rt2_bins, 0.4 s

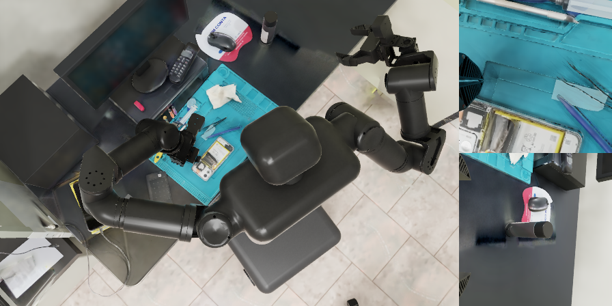R 259 -440 248, 74 32 -59, 38 -93 -2, 94. L 264 174 26, -1 0 -100, -85 -52 0, 1. Camera -36 206 1445, 16 -12 -98, -57 -82 0

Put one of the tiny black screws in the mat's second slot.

0 128 128 128 128 128 128 0 145 144 139 127 128 219 255
